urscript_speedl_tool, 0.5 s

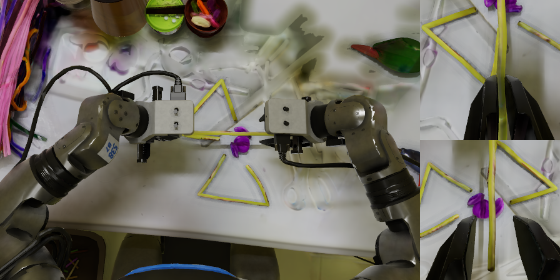R 122 702 104, -65 76 -1, -1 1 100, 32. L -25 721 104, 55 83 -2, 0 -2 -100, 6. Camera 795, 4 99 12, 100 -4 0

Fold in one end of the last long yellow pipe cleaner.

speedl(in_tool([-0.017, -0.145, 0.055, 0.02, -0.01, -0.01]), a=5) # right
rq_move(70) # right
speedl(in_tool([0.001, 0.000, 0.000, 0.00, 0.00, 0.00]), a=5) # left
rq_move(255) # left
